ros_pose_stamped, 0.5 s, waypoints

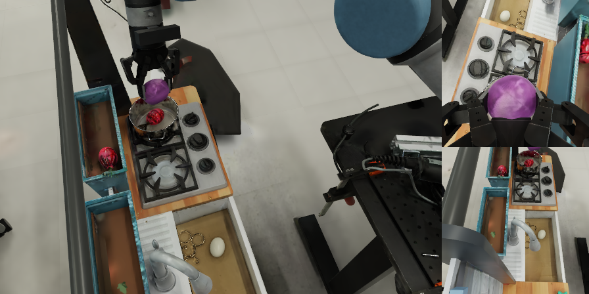R 676 -436 301, 7 43 -90, 95 25 19, 52. Camera 671 174 952, -14 -53 -84, -97 25 0
pose: {position: {x: 0.6758, y: -0.4360, z: 0.3011}, orientation: {x: -0.579, y: -0.785, z: -0.196, w: 0.103}}
gripper: {position: 0.0525}

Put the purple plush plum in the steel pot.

pose: {position: {x: 0.6860, y: -0.4344, z: 0.2576}, orientation: {x: -0.573, y: -0.790, z: -0.194, w: 0.100}}
gripper: {position: 0.0132}
